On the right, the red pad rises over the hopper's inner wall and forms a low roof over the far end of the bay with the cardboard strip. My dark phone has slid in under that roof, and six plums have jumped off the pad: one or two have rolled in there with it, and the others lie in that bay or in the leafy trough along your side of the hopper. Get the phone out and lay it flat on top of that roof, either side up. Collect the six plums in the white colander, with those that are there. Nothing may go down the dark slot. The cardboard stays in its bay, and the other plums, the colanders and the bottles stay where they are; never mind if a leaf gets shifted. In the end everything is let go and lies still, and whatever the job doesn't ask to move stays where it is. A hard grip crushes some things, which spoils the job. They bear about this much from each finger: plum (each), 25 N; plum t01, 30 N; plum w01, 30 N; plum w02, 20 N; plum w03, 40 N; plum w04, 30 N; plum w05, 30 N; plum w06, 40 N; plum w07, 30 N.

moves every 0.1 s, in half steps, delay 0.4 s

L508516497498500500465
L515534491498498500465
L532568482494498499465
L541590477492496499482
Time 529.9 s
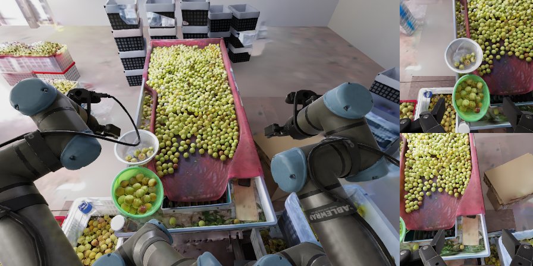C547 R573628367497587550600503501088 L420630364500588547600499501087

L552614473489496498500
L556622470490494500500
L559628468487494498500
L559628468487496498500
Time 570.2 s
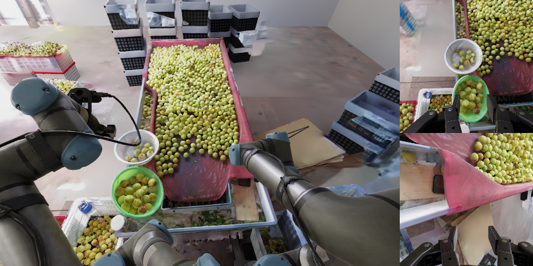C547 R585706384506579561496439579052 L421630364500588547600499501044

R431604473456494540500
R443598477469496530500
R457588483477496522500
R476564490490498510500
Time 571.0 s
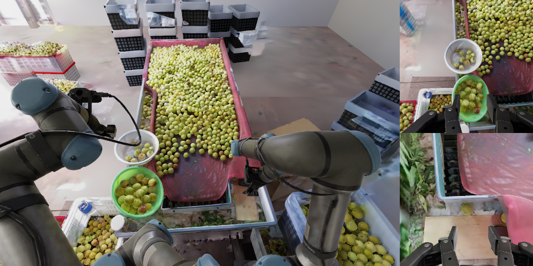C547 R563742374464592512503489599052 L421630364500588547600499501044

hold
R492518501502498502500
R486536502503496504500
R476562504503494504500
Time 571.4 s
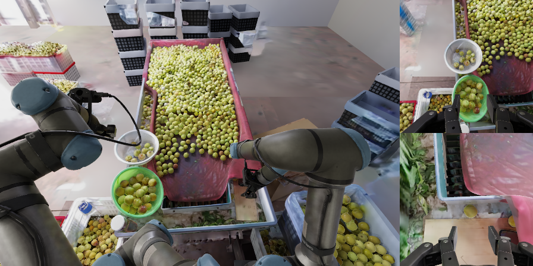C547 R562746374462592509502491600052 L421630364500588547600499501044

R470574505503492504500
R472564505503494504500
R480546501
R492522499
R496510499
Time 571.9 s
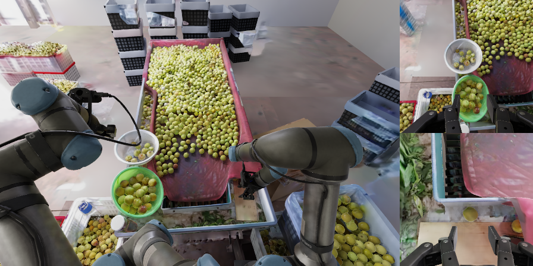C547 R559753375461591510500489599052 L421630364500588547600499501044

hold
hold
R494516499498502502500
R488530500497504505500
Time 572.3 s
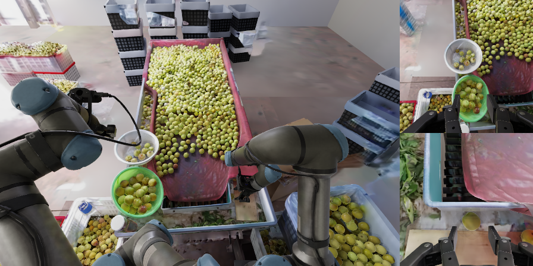C547 R556761375459591510498488599052 L421630364500588547600499501044

R482536503
R485532505
R487526504
R490524504
R493512505
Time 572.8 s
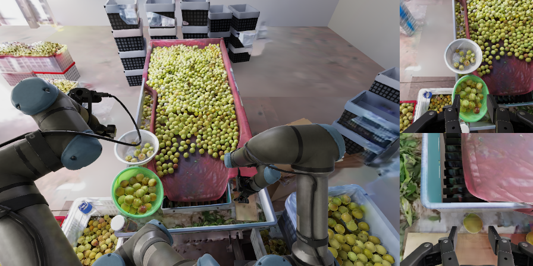C547 R554764375458590510500489599052 L421630364500588547600499501044

R496506503
hold
hold
hold
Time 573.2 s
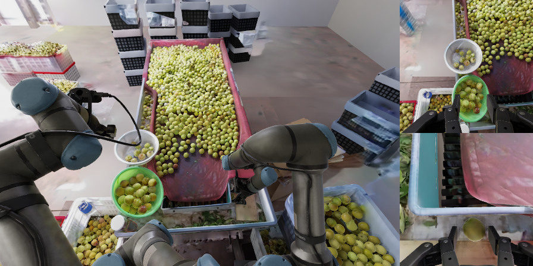C547 R552769375457590509500490599052 L421630364500588547600499501044

R500500502500500500484
R500500502500500500484
R500500500500500500485
hold
hold
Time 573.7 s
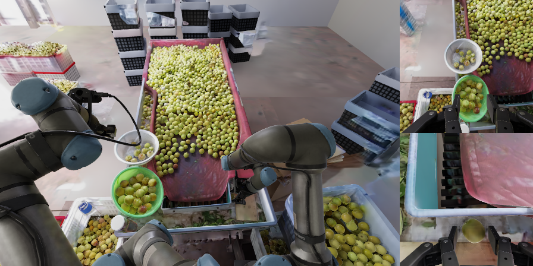C547 R552769376457590510500489599052 L421630364500588547600499501044

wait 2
R508482499
R516466497
R531434493
R539414491
R545402490
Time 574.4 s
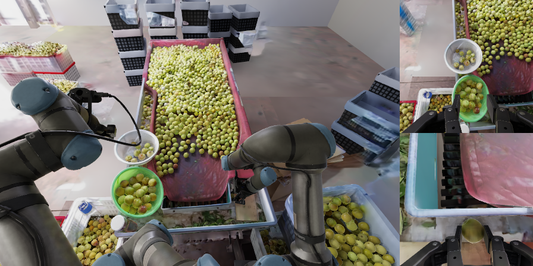C547 R552769376457590509500490599037 L421630364500588547600499501044

R543406491
R534430494
R524450496
R510476498
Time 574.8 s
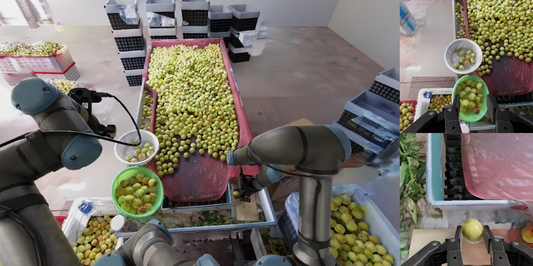C547 R557757374457590509500490599037 L421630364500588547600499501044

R504488501
hold
hold
hold
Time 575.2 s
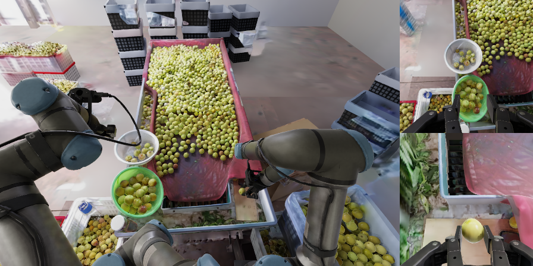C547 R563746373457590509500490599037 L421630364500588547600499501044

hold
R506480499
R512462498
R497438505500504502500
R475430510501506504500
R427438525501512506500
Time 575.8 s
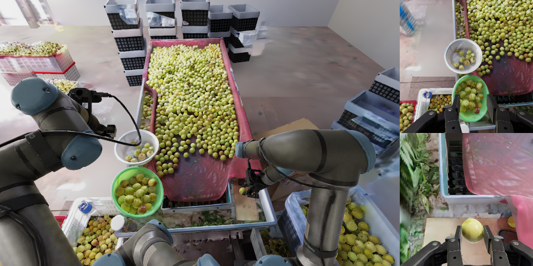C547 R563744373457590509500490599037 L421630364500588547600499501044

R392454535499514508500
R363470542500516510500
R357472543500516510500
R353474543500516510500
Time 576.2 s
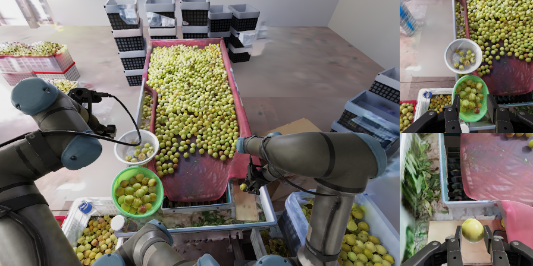C547 R561734374456589511503490599037 L421630364500588547600499501044

R354472545500516510500
R355474545500516510500
R354474545502516510500
R355474543502516510500
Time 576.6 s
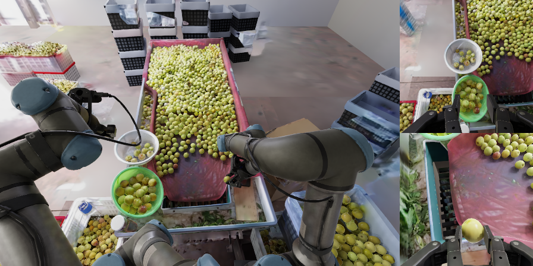C547 R537728381452587515514491599037 L421630364500588547600499501044

R353474543500516512500
R355476543500516512500
R353478543500516512500
R355478543500516510500
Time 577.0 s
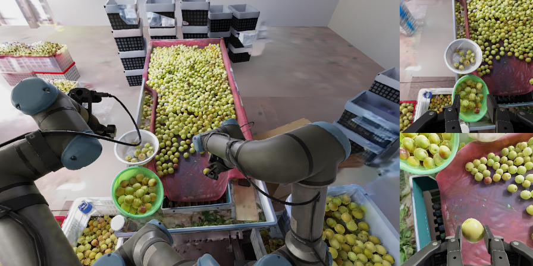C547 R511723389449583520524492597037 L421630364500588547600499501044

R353476543500516510500
R355476543500516510500
R355478541500516510500
R355478543500516512500
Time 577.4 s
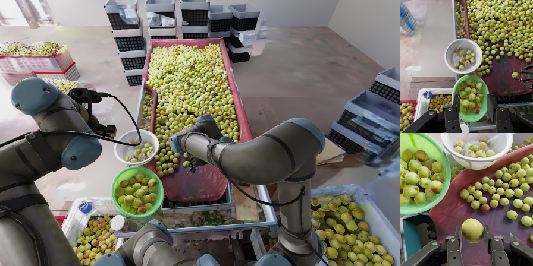C547 R484718397445579526535494594037 L421630364500588547600499501044

R355478543500516512500
R355482543500514510500
R354488545500514510500
R358514548501512508500
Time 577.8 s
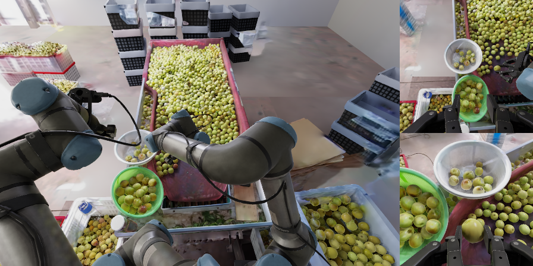C547 R457714405442575532544497590037 L421630364500588547600499501044

R365536553501510508500
R380570557501506504500
R392588559
R412598554
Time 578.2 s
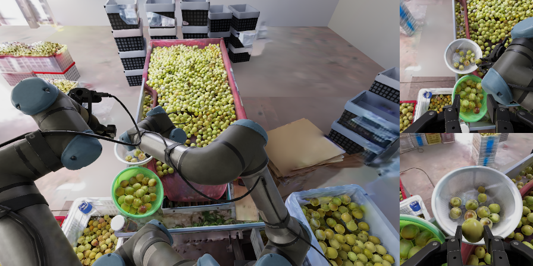C547 R431710414440571537553500585037 L421630364500588547600499501044

R423590548
R443572536
R456554528
R470538517
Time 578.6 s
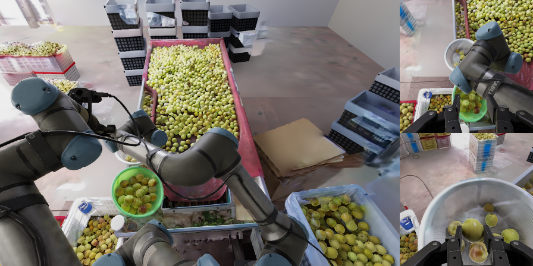C547 R409722424440569540556501583037 L421630364500588547600499501044

R476530514
R487518506
R496510501
R502504498
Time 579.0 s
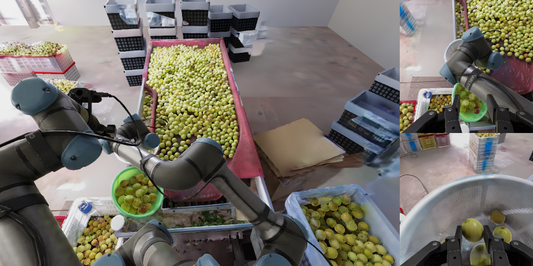C547 R399734431440569540556501583037 L421630364500588547600499501044

hold
R498496500
hold
hold
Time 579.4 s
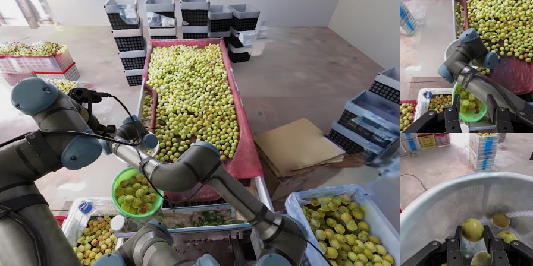C547 R397737433440569540556501583037 L421630364500588547600499501044

R498498500500500500517
R500498500500500500517
R511486492500500500517
R526480483500500500505
R548446470
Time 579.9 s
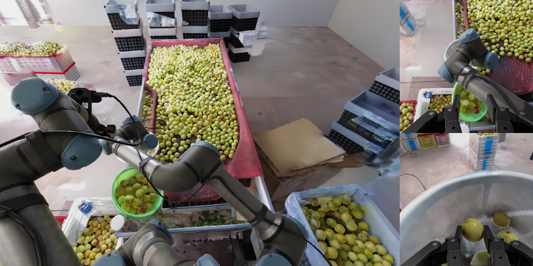C547 R397737433440569540556501583037 L421630364500588547600499501044

R564426459
R582404447
R586398445
R600408442500504500500
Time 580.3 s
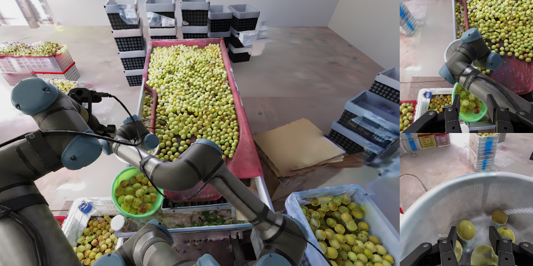C547 R399734430440569540556501583054 L421630364500588547600499501044

R610424443500508500500
R627462446498516498500
R633488449498522498500
R638516454498528498500
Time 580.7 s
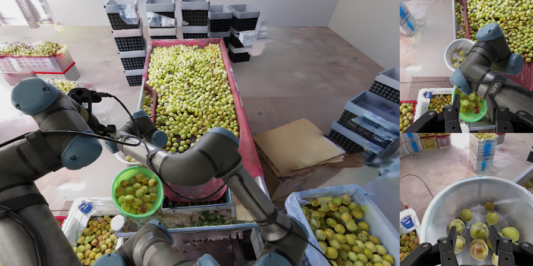C547 R414718421440569540556501583054 L421630364500588547600499501044

R638524454500530498500
R637532456500530498500
R636534454498530498500
R636532454498530500500
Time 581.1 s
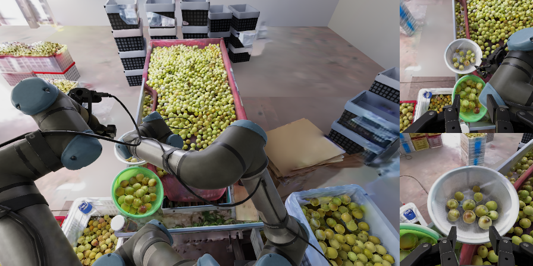C547 R437712411445570545564501576054 L421630364500588547600499501044

R636532454498530500500
R639532456500530500500
R639534456500530498500
R638534454500532498500
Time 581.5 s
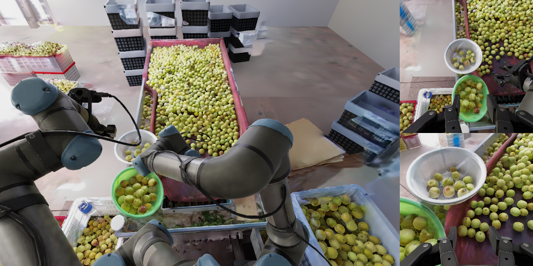C547 R462717402455571554578501563054 L421630364500588547600499501044

R638532454500532498500
R636532454500530500500
R636532454500530500500
R638534454500530500500
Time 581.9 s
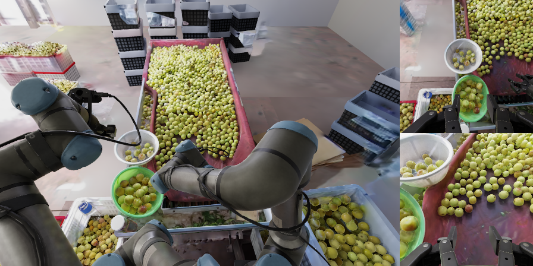C547 R487723394467572561589501547054 L421630364500588547600499501044

R638534454500530498500
R638532454500530498500
R638532454500530498500
R638532454502530500500
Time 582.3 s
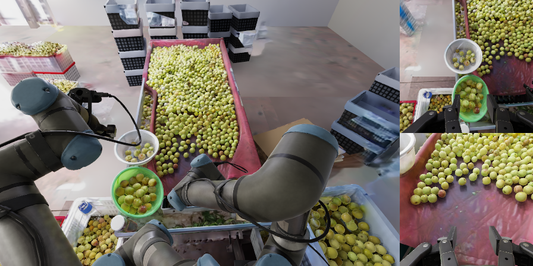C547 R513729385480572566596501528054 L421630364500588547600499501044

R640534454502530500500
R635536457502530500500
R631538459500530498500
R605548474500524498500
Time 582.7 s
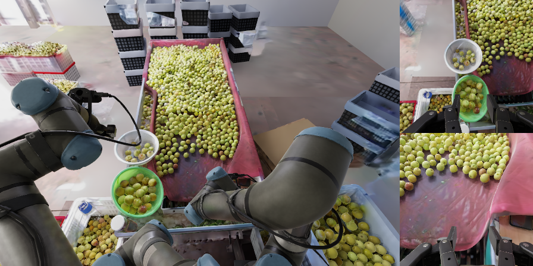C547 R538736377494572569600500510054 L421630364500588547600499501044

R583554488500518498500
R547562514506508499500
R526564532510502498500
R511564551516500497500
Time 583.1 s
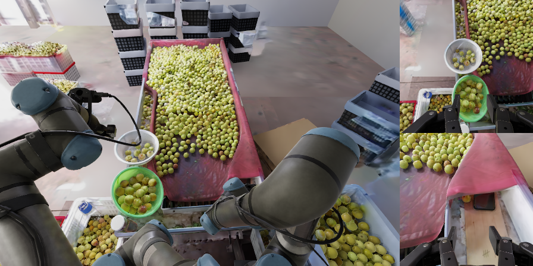C547 R562742369507571570600499491054 L421630364500588547600499501044

R508560561520500497500
R508554561524500496500
R508550559524500496500
R506538546520500497500
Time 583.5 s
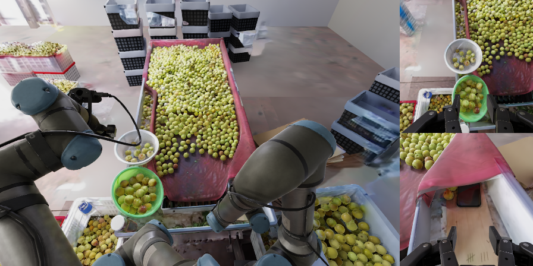C547 R571753372511568572599499485054 L421630364500588547600499501044

R506530535514500498500
R505516517506500497500
R503510508
hold
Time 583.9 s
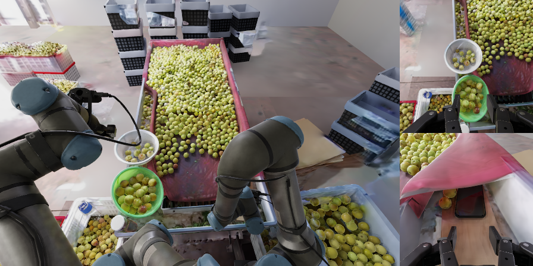C547 R572762383512557582599499485054 L421630364500588547600499501044

hold
hold
hold
R500500500500500500525
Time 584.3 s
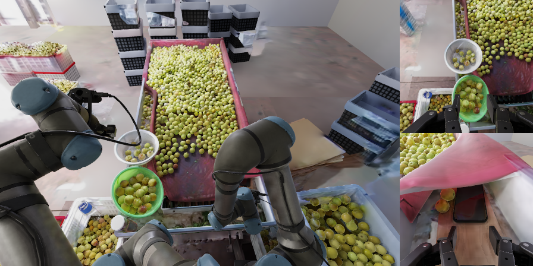C547 R572765387513553584599499485054 L421630364500588547600499501044

R500500500500500500525
R500504512504502499524
R502510524506504499512
R504512534508504499500
R506512535508504499500
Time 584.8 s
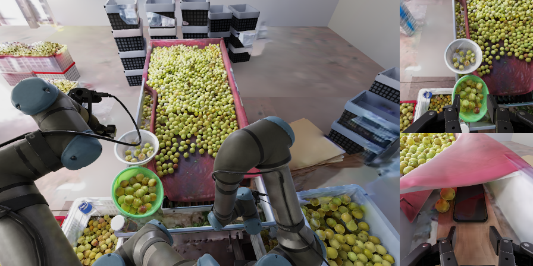C547 R572765387513553584599499485061 L421630364500588547600499501044

R506508535508502499500
R506506535508502499500
R507502531506502499500
R505500530506500499500
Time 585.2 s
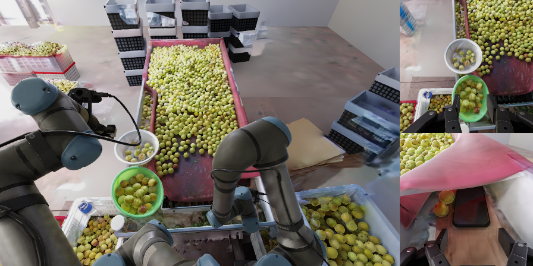C547 R573767391515550585599499483079 L421630364500588547600499501044

R506500523
R506500521504500499500
R504500511
R501500506
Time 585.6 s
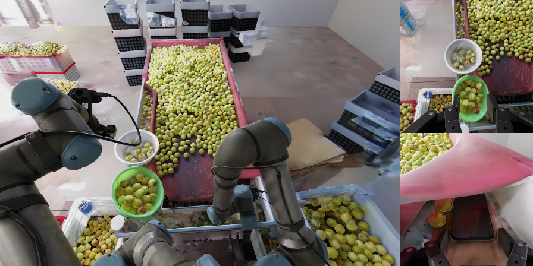C547 R574768397517546587598499482079 L421630364500588547600499501044

hold
hold
hold
hold
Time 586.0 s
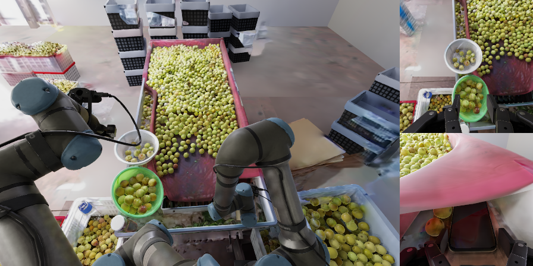C547 R574768400517544588598499482079 L421630364500588547600499501044

R500500498500500500481
R500500498500500500481
R500500498500500500481
R502500500500500500488
R502500500500500500488
R500500500500500500488
